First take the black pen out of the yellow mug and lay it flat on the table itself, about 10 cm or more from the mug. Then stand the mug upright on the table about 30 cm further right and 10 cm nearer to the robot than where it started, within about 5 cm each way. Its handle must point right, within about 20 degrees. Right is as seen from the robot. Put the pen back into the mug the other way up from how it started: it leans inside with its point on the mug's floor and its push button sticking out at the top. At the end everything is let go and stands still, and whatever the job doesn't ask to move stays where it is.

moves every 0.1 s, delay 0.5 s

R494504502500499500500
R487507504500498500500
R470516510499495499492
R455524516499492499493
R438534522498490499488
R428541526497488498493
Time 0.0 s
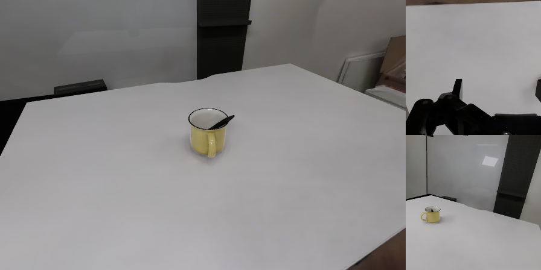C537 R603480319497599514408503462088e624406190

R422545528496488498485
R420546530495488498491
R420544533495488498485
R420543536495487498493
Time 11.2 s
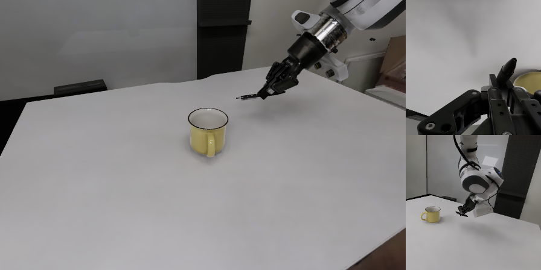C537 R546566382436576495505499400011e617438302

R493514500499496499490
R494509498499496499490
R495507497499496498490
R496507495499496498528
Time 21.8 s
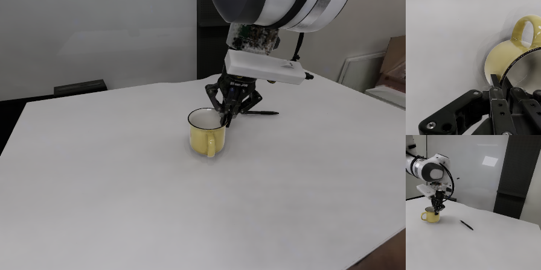C537 R515568351484599498402484488008e571423283

R501497501
R501493501
R501486501
R501478500
R501475500
R501472499
R502473498
R503475497
R504478495
R504480494
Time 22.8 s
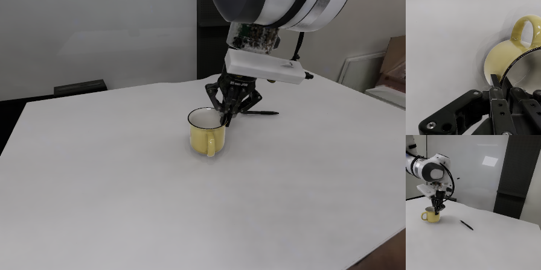C537 R515567352483599498402483488008e572422283

R504483495
R503487495
R503493495
R502498496
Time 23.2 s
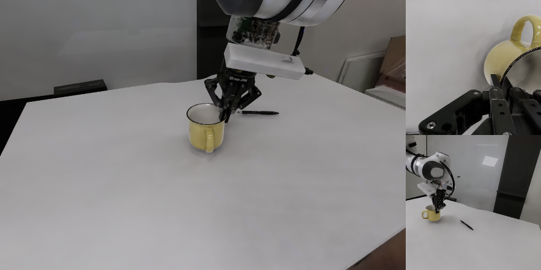C537 R514565353483598499402483488008e572421282

R501502497
R500503499
R499503501
R498502503
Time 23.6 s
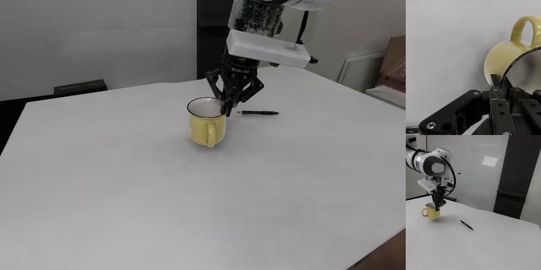C537 R515560352483598498402483487008e573419280

R498501503
R498501504
R498501504
R498501504
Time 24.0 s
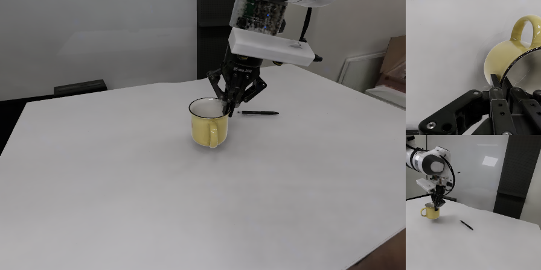C537 R516560351484599497402484487008e574418279

R498501503
R498501503
R498501503
R498502502
R498502502
R498502501
R498502501
R499502501
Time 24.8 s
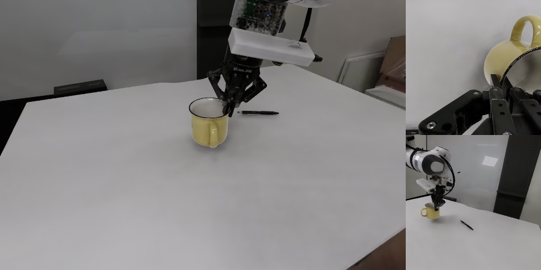C537 R516560351484599498402484488008e574418279

R499502501
R500502501
hold
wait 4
R505499501500495500493
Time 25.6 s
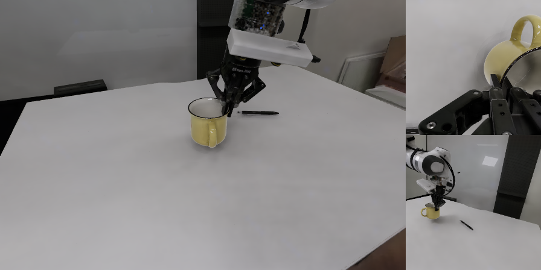C537 R515560351484599498402484487008e573418279

R510498502500491500493
R522497505500479501493
R534496508499470501493
R548495510498458501493
R557493511497450500493
R560492511497445501493
R559491510497443501493
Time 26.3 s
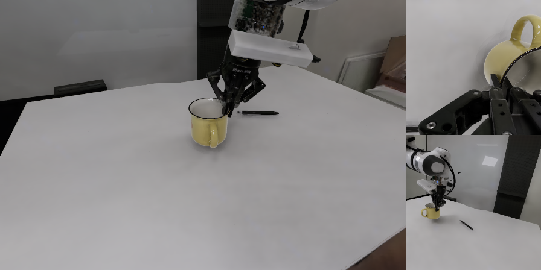C537 R516560353484599498403484481008e575418281

R557492509497443501493
R555493508497442501493
R554495508497442501493
R554498509497441501493
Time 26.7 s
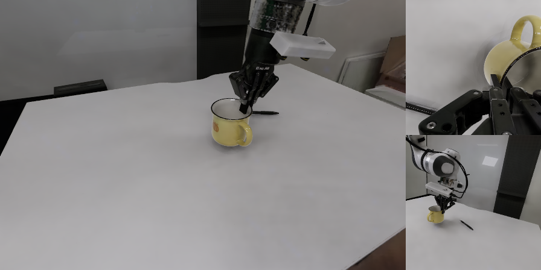C537 R532561357488599492421485441008e582418284

R554503510497442501493
R554507510496442501493
R548512509496447501493
R542516507496453501493
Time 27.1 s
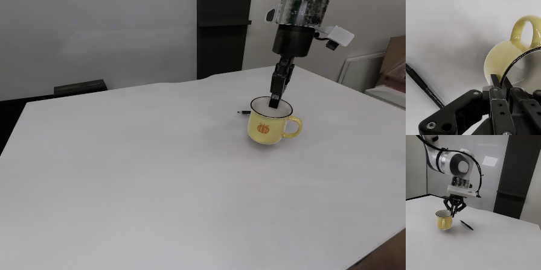C537 R551560362495599487465486407008e590419288

R529519504496465501493
R518520502496474501493
R506517501497484502493
R499515500498490502493
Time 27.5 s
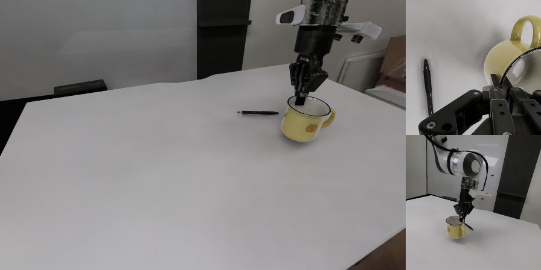C537 R569561366505599486520486403008e596420290

R497510500499494502493
R497508499499496502493
R497508499499497502493
R497508499499497502493
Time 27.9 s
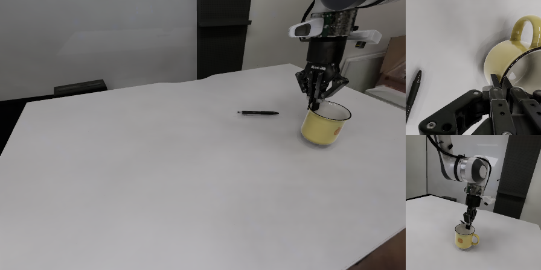C537 R578566368510598485546483413008e599422293

R497508499499497502493
R498508499499497502493
R498508499499497502531
R498508499499498502531
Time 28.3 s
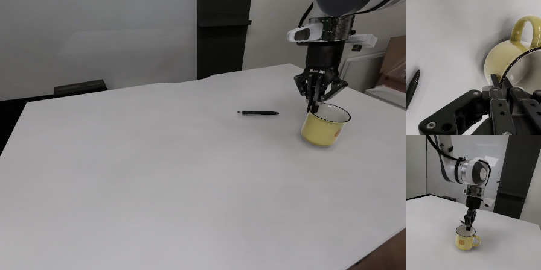C537 R578567368510598486549483414008e599424294

R498507499499498502529
R499504499499499501520
R500499500500500500511
R500496500
R500495499
R501495498
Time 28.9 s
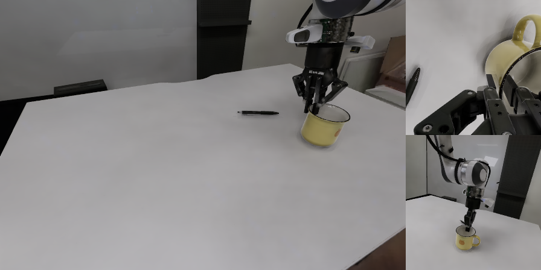C537 R577569368509599485551483416027e599424295

R501496498
R501496498
R501496498
R501496498
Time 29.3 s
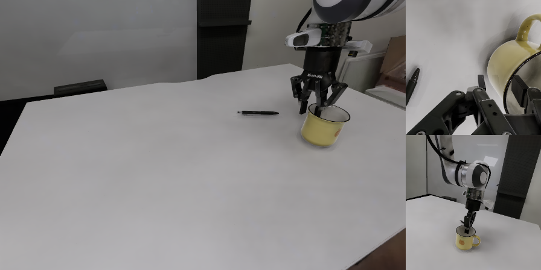C537 R577570368508599485551483416039e600426296

R501497497
R501498496
R502499495
R502499495
R501500496
R501499498
hold
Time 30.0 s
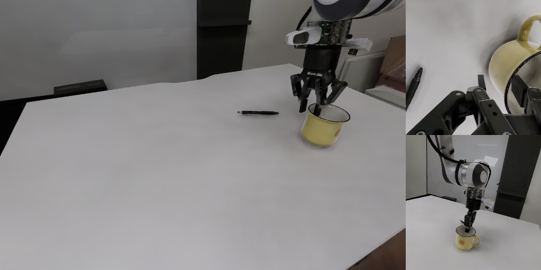C537 R577569369508599486551484416039e600425295

hold
hold
hold
hold
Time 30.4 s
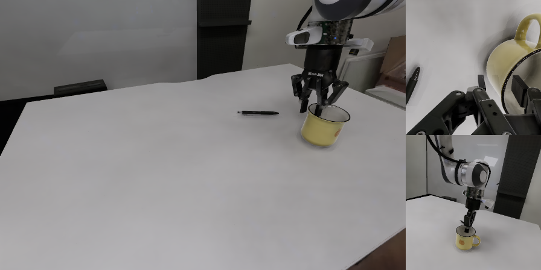C537 R577569368508599485551483416039e600425295

R500493501
R499485502
R491469507500501500500
R484455511501503501500
R462453518503509502500
R443456524505514504500
R423473528507519505500
R412489531507522506500
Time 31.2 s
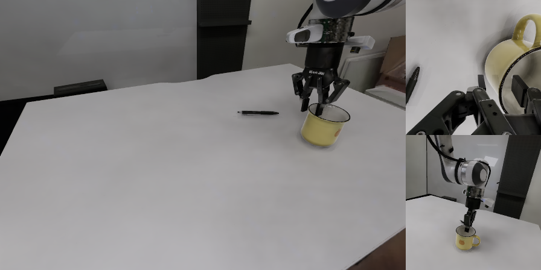C537 R577566368509598485551483416039e599423293

R410504532507523506500
R411514536507524507500
R428520535506520506500
R444521533505516506500
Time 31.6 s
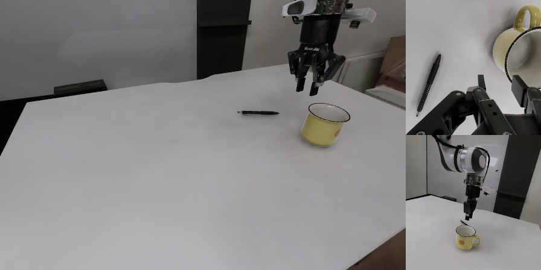C537 R565552374508599491542489410039e596420290

R466519527503510505500
R481515522501507505500
R489512518501504504500
R492510515500503504500
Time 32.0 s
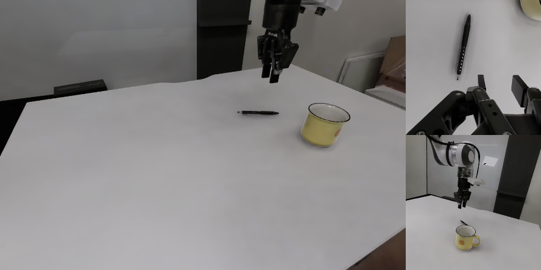C537 R543549378505600497524496403039e589422290

R491509512500502504500
R490509511500502504500
R492509509500501503500
R494508507
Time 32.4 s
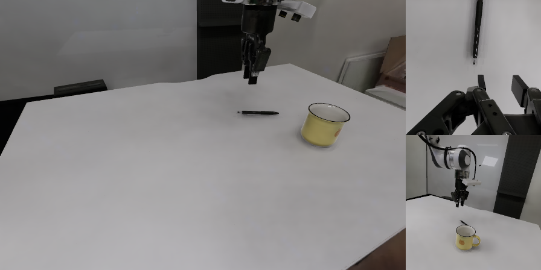C537 R534552383503600500515500401039e584427293

R497505504
R498501502
hold
R500497499
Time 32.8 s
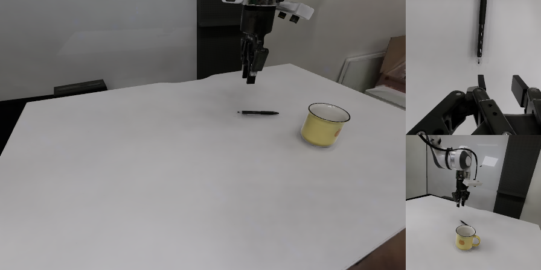C537 R533553385501600500512500401039e583429294

R501497498
R502498498
R502498498
R502498498
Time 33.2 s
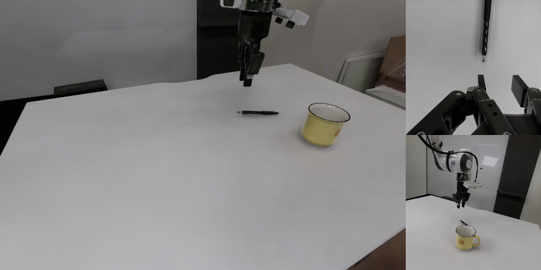C537 R532555386500600501512501401039e583431296

R502498497
R502498497
R502498497
R502498497
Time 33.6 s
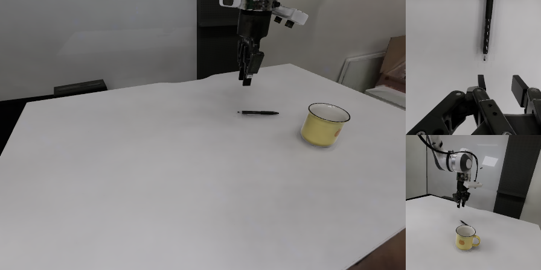C537 R532555387500600501513501401039e583431296

R502498497
R502498497
R502499497
R501499497
R501500497
R501500498
hold
R502508501
R504515503500502500500
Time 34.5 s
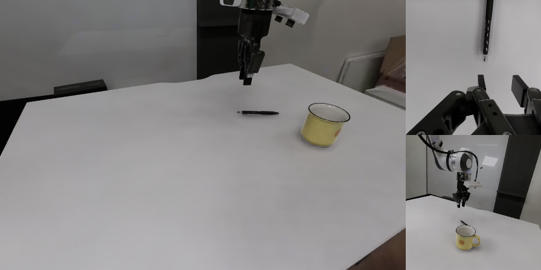C537 R532555386500600501513501401039e583431295

R508534507500503500500
R511552511500505501500
R509564514501505501500
R506570515501505502500
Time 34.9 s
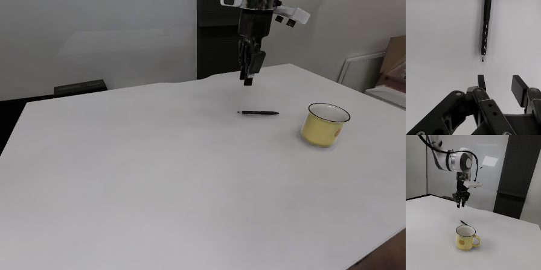C537 R532555386500600500513500401039e583431295

R500562514501504502500
R495551515502503502500
R492536516502503502500
R491526516502503501500
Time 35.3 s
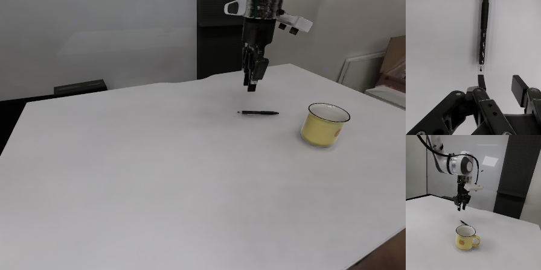C537 R536561385501600499511499401039e583433297

R492518515502503501500
R492514514502502501500
R493512513502502501500
R493511512502502501500
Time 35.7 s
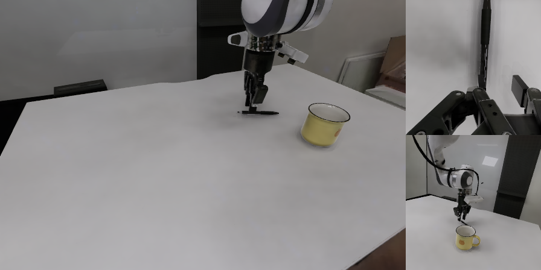C537 R539578385501600499509499400039e582442301

R493511512502502501462
R493511511502502501462
R493511511502502501465
R494510510502502501475
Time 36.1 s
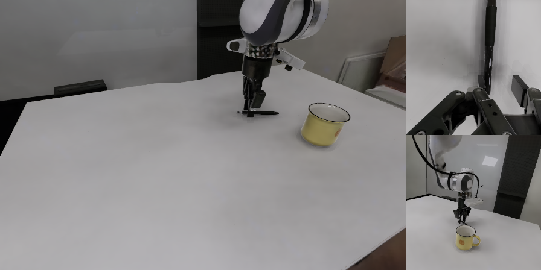C537 R539580386501600499509499400039e582445302

R495507508501502500484
R497502505501501500491
R498502504501501500491
R499502502500500500491
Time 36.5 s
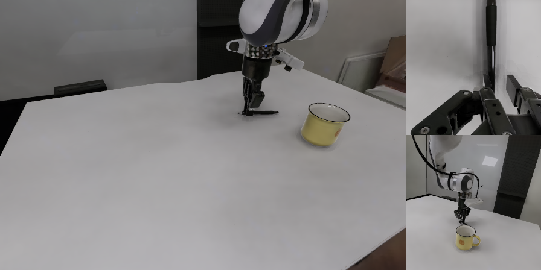C537 R538581387500600499508499400016e581446303

R500502501
R500502501
R500502500
hold
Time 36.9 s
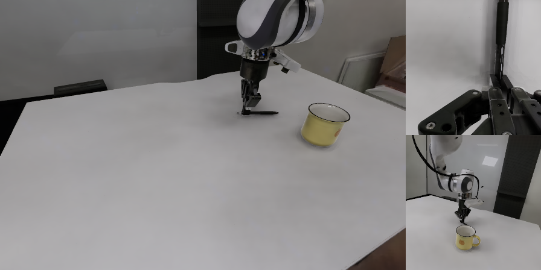C537 R537582389500600500507500400009e581447303

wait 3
R501502500
R501502500
R501502499
R501502499
R501502499
R501494499
R501487499
R502467497
R504447496499500501491
R512426488498499506491
R520410478497498511491
R533405464495496517491
R544405452494494520491
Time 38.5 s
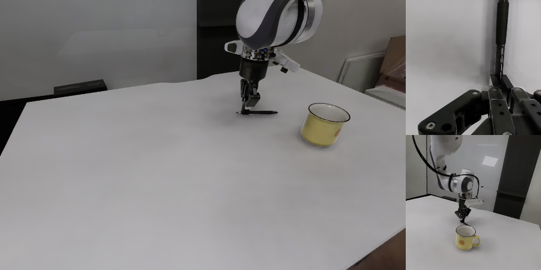C537 R537582389499600501507501400009e582446303

R553414440494492527491
R558423432494491532491
R562439425494490536491
R564452423494489539491
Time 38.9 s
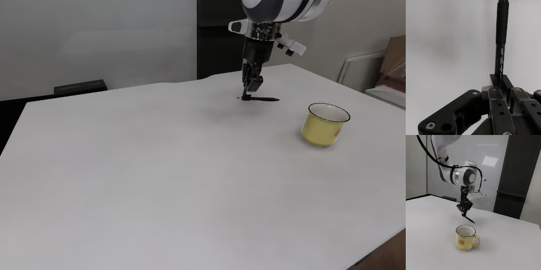C537 R537567391492600501506502400009e586439300

R559468426496490537491
R552479432497490536491
R535487445498492527491
R521491457499493521491
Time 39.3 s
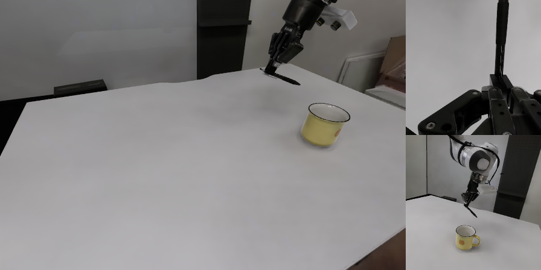C537 R551542381458590493511498401009e609421291

R505492471500495512491
R495492480501496506491
R492491485501497503491
R493490486501497501491
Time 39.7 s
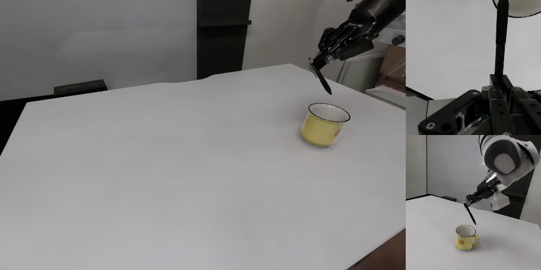C537 R571536364428568484519498402009e626416284

R496491487501497501491
R499492487
R501492488
R502493490
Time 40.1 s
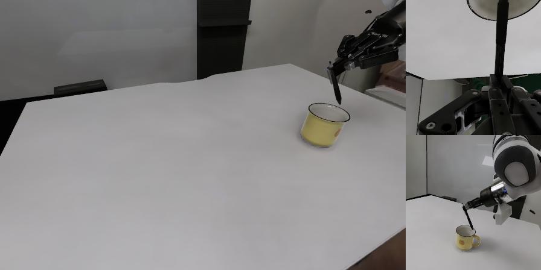C537 R573536360422560482521499402009e632417283

R503494493
R502496496
R501498498
hold
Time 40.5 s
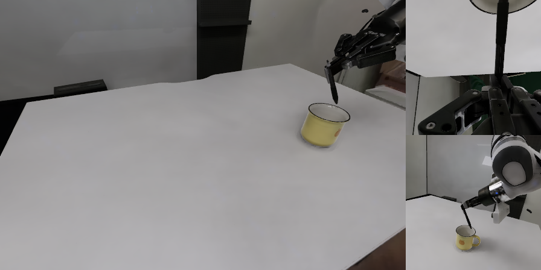C537 R571535359422559481523500403009e632417282

hold
R499501502
R499502502
R499501502
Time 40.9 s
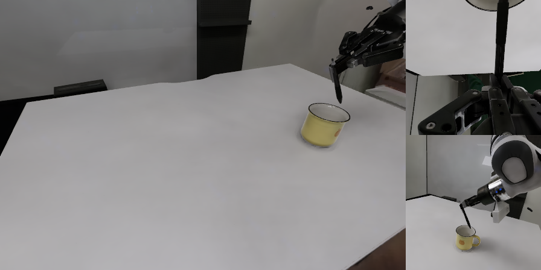C537 R572534357422560481524500403009e632415281

R499501502
R499502502
R499502502
R499502502
R499502502
R499502502
R499502502
R500501502
R500501502
R500501503
R500500503
R500500503
R500500502
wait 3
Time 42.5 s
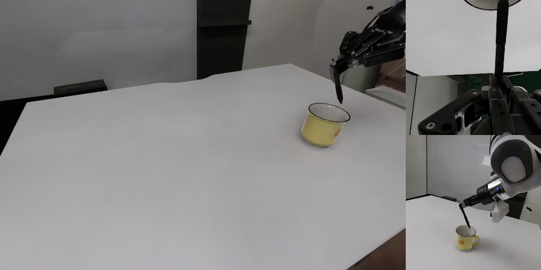C537 R572534356422560481524500403009e631415280

hold
R499508500
R498515500
R497532500
R497546499
R499553499
R502555500
R504545502
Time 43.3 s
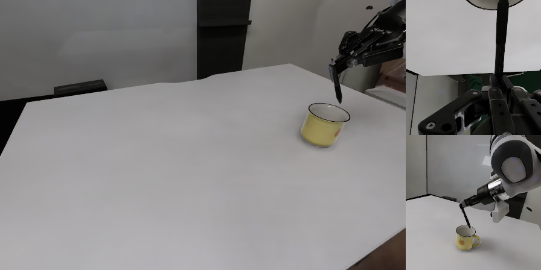C537 R571535357422560481524500403009e632416282

R506535503
R507523503
R507515502
R506508501501498498491
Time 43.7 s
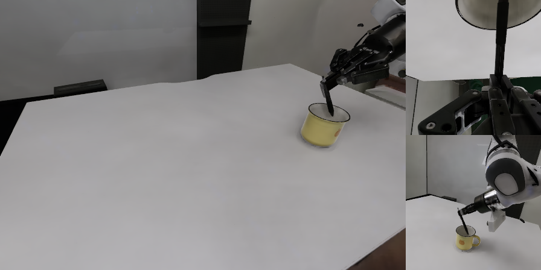C537 R570545356422559481523500403009e633420286

R505505500501498497491
R504504499501498497517
R504504498501498497517
R504503498501498497517
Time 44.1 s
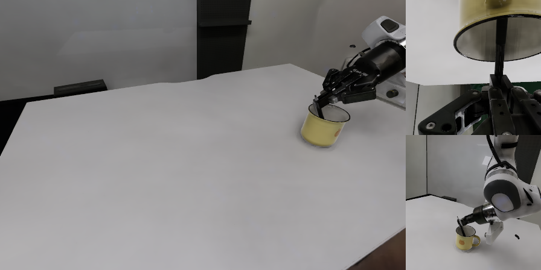C537 R571556357420558482522500402009e636428291

R504503498501498497507
R504503498
R503502498
R502501498
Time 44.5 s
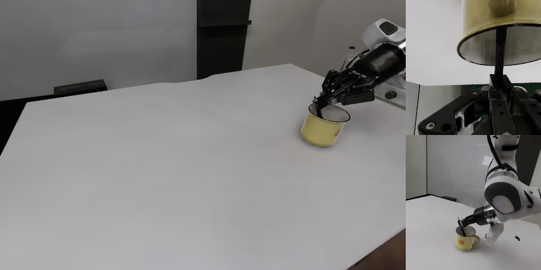C537 R571556357420558482522500402014e636428291

R501500498
hold
hold
hold
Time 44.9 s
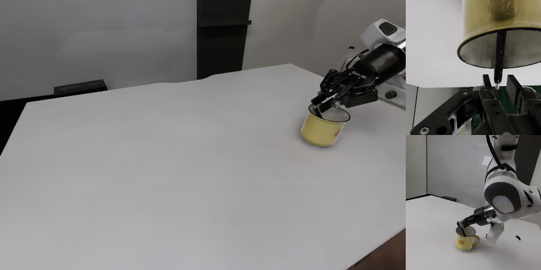C537 R571557357422560482523501403026e636428291

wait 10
R503495501
R506491502
R513479504500500497506
R519467504501500495506
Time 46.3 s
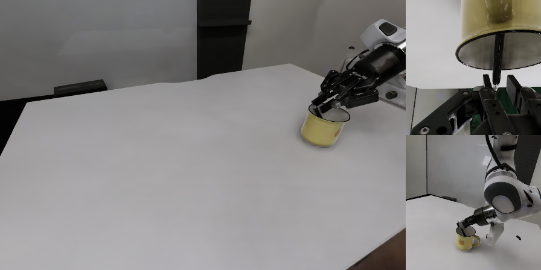C537 R572557357422560481524501403026e636428291

R522452503503499485526
R523440501505499475522
R521433498507499466540
R517431496509499459535
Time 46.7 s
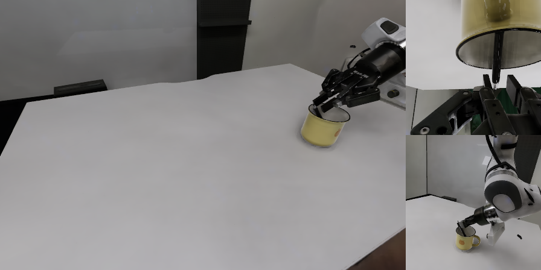C537 R573556358423561482523501403028e635425290

R513444493509500464535
R510458491508500471526
R510479491504501483518
R511496493501501492509
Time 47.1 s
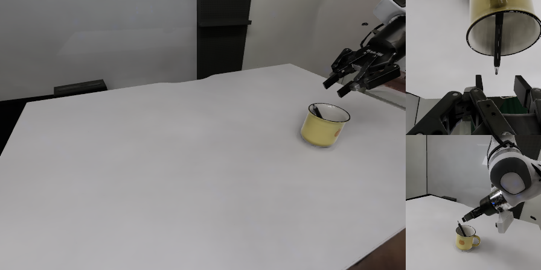C537 R579545361433572485523501403049e629417283

R510506497
R507510500
R504510502
R501508503
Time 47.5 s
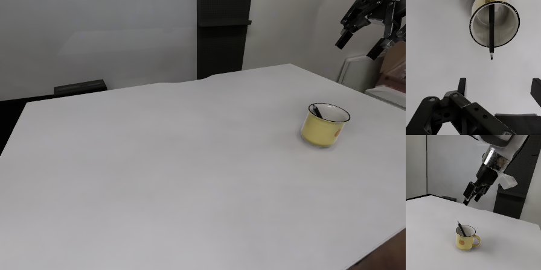C537 R581527361462592491525501403084e614402268

R499507503
R499505503
R499503504
R499500504
